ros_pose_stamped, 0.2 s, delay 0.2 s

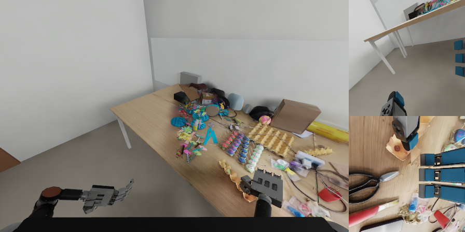R 374 -426 64, -14 -18 -97, -30 95 -13, 14, tips -99 -68 134, -90 -97 126, -61 -107 116, -35 -122 113. L 457 432 -93, 88 28 -37, 28 -96 -5, 144, tips -104 36 147, -157 205 127, -127 221 126, -95 235 127. Base. Camera 123 1 729, 81 0 -58, 0 -100 0
right_pose: {position: {x: 0.3743, y: -0.4264, z: 0.0643}, orientation: {x: 0.145, y: -0.983, z: 0.077, w: 0.083}}
right_gripper: {position: 0.0136}
right_thumb: {thumb_x: -0.0987, thumb_y: -0.0680, thumb_z: 0.1343}
right_index: {index_x: -0.0899, index_y: -0.0973, index_z: 0.1264}
right_middle: {middle_x: -0.0607, middle_y: -0.1066, middle_z: 0.1165}
right_ring: {ring_x: -0.0354, ring_y: -0.1220, ring_z: 0.1128}
left_pose: {position: {x: 0.4570, y: 0.4325, z: -0.0925}, orientation: {x: -0.823, y: -0.102, z: -0.550, w: 0.100}}
left_gripper: {position: 0.1445}
left_thumb: {thumb_x: -0.1041, thumb_y: 0.0356, thumb_z: 0.1471}
left_index: {index_x: -0.1570, index_y: 0.2047, index_z: 0.1270}
left_middle: {middle_x: -0.1266, middle_y: 0.2212, middle_z: 0.1262}
left_ring: {ring_x: -0.0945, ring_y: 0.2346, ring_z: 0.1267}
base: {forward: 0.0000, left: 0.0000, turn_left: 0.000}

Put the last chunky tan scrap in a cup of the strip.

right_pose: {position: {x: 0.3718, y: -0.4189, z: 0.0638}, orientation: {x: 0.153, y: -0.981, z: 0.081, w: 0.088}}
right_gripper: {position: 0.0130}
right_thumb: {thumb_x: -0.0984, thumb_y: -0.0684, thumb_z: 0.1339}
right_index: {index_x: -0.0903, index_y: -0.0979, index_z: 0.1268}
right_middle: {middle_x: -0.0609, middle_y: -0.1070, middle_z: 0.1169}
right_ring: {ring_x: -0.0354, ring_y: -0.1220, ring_z: 0.1129}
left_pose: {position: {x: 0.4570, y: 0.4326, z: -0.0925}, orientation: {x: -0.823, y: -0.103, z: -0.550, w: 0.100}}
left_thumb: {thumb_x: -0.1045, thumb_y: 0.0356, thumb_z: 0.1471}
